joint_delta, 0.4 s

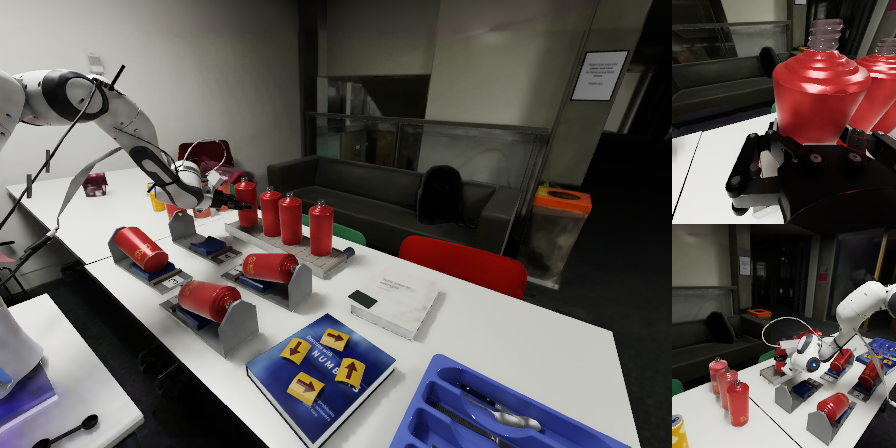R joints 28 44 -7 -97 -120 139 -30, 769 198 143, 90 -28 -33, -30 -95 -3, 84. Camera 107 -782 570, 72 56 -41, 62 -79 2

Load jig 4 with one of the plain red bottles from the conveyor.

R517374526391650452604460
